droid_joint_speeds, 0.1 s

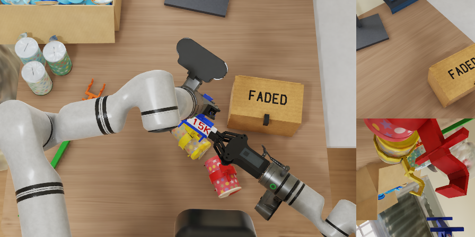R joints 2 94 -140 -85 9 -36 222, 344 -25 235, 60 80 1, -74 55 39, 2. L joints -84 -78 122 96 -76 -84 -45, 392 -3 312, 37 -27 -89, -60 -80 -1, 20. Camera -6 51 1324, 34 0 -94, 1 -100 0

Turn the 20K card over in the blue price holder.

[0.06, 0.07, 0.01, 0.02, 0.01, 0.07, 0.00, 1.00, 0.00, 0.00, 0.00, 0.00, 0.00, 0.00, 0.00, 1.00]
